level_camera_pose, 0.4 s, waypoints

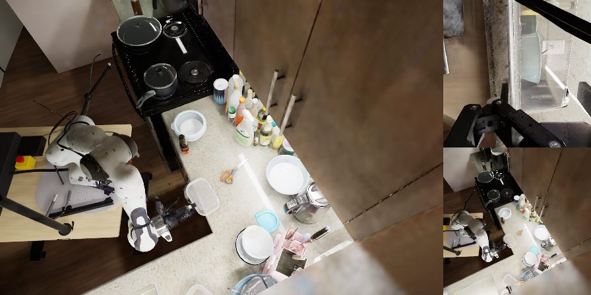R -126 1400 409, 87 0 50, 0 -100 -1, 78. Camera 1432, 0 88 47, 100 0 0
R469850352587500550500400499078

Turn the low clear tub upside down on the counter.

R456850354586500550500400500074
